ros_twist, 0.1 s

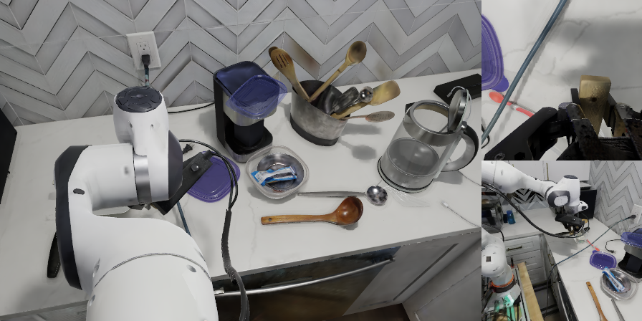R 472 22 173, 12 12 -98, -61 79 2, 25. Camera -1 -39 865, 59 -20 -78, -31 -95 0

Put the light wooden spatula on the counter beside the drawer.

twist: {linear: {x: 0.011, y: 0.140, z: -0.012}, angular: {x: 0.03, y: 0.02, z: -0.32}}
gripper: {position: 0.000}
